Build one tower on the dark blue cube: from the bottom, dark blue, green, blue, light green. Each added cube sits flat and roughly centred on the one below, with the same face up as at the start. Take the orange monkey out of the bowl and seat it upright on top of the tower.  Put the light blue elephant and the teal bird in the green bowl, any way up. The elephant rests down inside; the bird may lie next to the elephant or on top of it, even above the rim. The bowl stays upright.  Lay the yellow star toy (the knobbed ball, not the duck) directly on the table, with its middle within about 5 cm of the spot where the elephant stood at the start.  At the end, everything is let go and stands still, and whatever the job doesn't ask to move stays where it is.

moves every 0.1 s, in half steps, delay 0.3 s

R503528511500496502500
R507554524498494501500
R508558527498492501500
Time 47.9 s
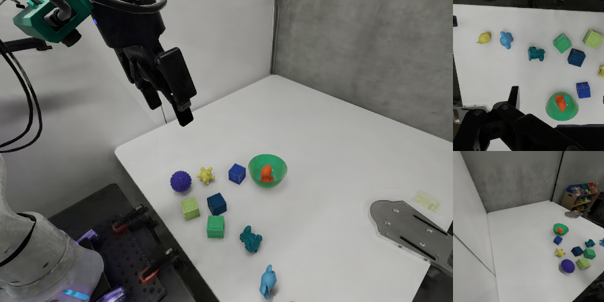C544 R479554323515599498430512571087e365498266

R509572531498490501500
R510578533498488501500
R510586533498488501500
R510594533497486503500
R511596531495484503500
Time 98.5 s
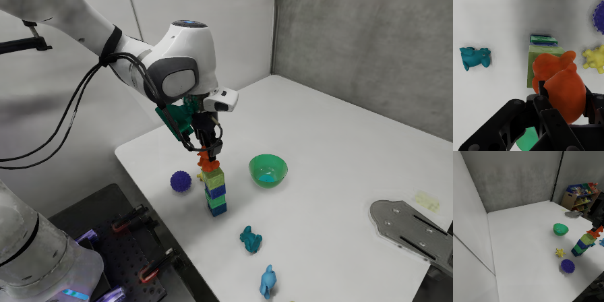C544 R484618367500600500446500584034e413484302

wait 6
R509512504500504502490
R517522506500506502490
R517530508
R515534508
R512532509
R510528509
R508520508
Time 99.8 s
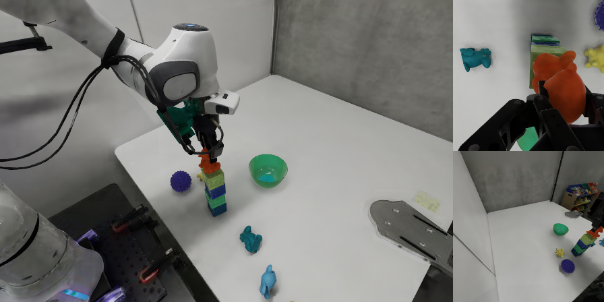C544 R485620367500600500448500585034e414484303

R508516508
R508510510500500500535
R506508510500500500535
R506506510500500500535
R506502508500500502527
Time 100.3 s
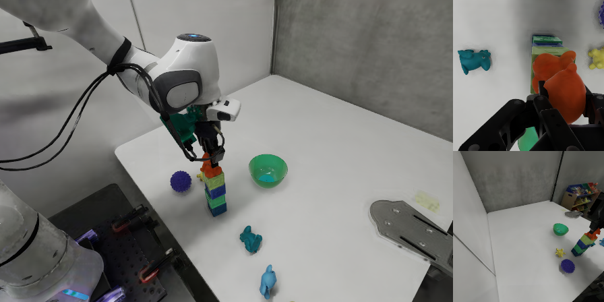C544 R486624367500600500449501586034e416485306

R503470505500500502518
R500438502500500502509
R506402485
R510372467500496502500
R525396440
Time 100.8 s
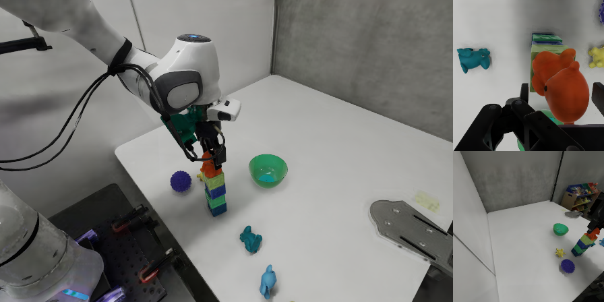C544 R486624368501600500448501586069e416485306

R535432416500494500500
R540470401500492502500
R530494417498490501500
R526512418497490503500
R526520420498490501500
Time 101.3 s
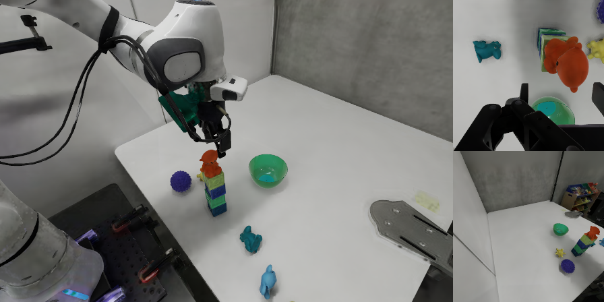C544 R490609364501600501448500585069e410483296

R533526413498488501500
R530522427498490500500
R534528428498490500500
R538534427498490500500
R542542420498490500500
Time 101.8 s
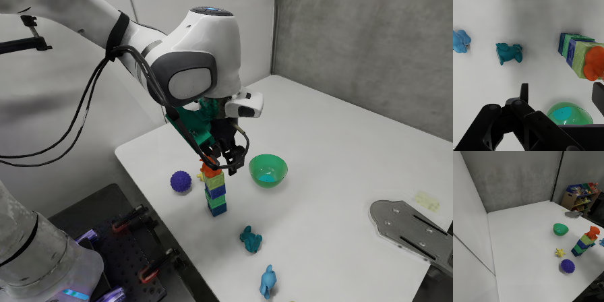C544 R496610349500600501444499583069e410483293

R537538431498492500500
R537542433498490500500
R537546433500490500500
R542552428500490500500
R535544439500492500500
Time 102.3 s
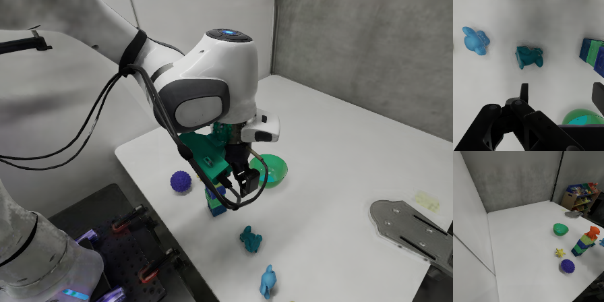C544 R503616335500600500440500580069e414484294

R535548439500492500500
R537552439500492500500
R543556434500490500500
R539548441500492500500
R543554442500490502500
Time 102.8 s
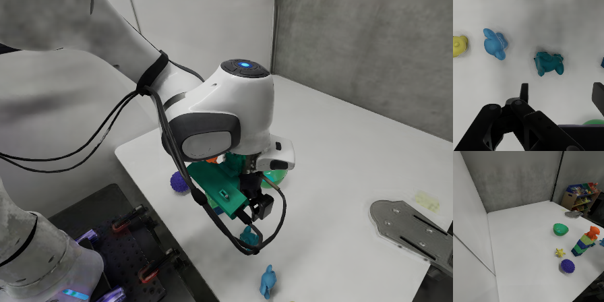C544 R509623323500600500437500577069e420485298

R545558443500488502500
R550566438500486500500
R544558447498488500500
R540568452498484500500
R539576458500480502500
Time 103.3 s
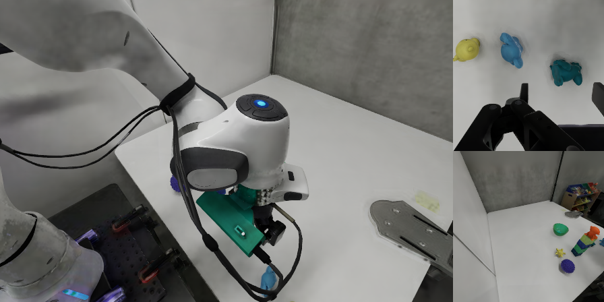C544 R514632313500600501433500574069e428488303

R539582458500478502500
R536572463500480502500
R529572472500484500500
R524566485502486500500
R520560494502488500500
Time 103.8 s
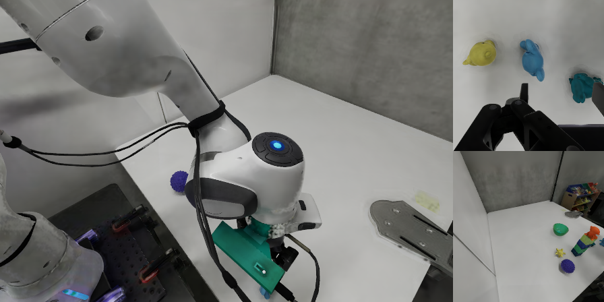C544 R518642305500600500426500568069e438493308

R517552496502490500500
R517544498502492499500
R516538500504494499500
R515532499504494499500
R515530499504494501500
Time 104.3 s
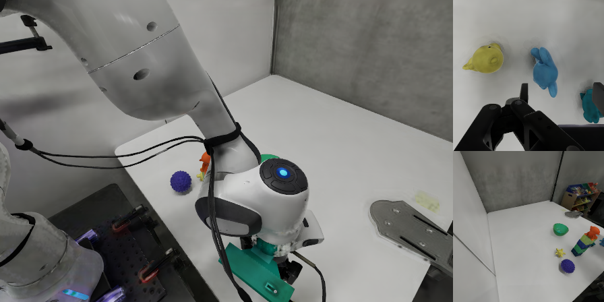C544 R520654300500600498421501561069e448499311

R513528499504496501500
R513528499504496499500
R512524501
R510520500
R510514502
